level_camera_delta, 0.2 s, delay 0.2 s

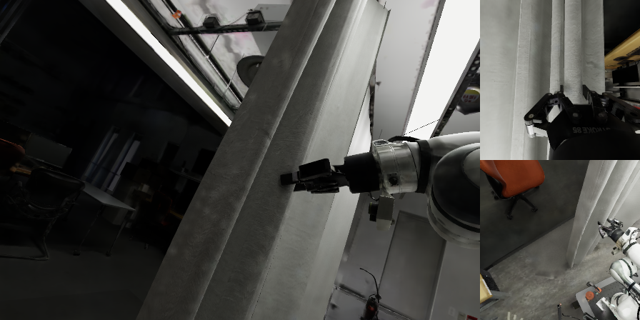R 73 -98 509, -79 43 44, -49 0 -87, 49. Camera 462, -8 -20 98, 92 -39 0

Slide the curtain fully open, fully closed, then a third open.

R562498622500498501460
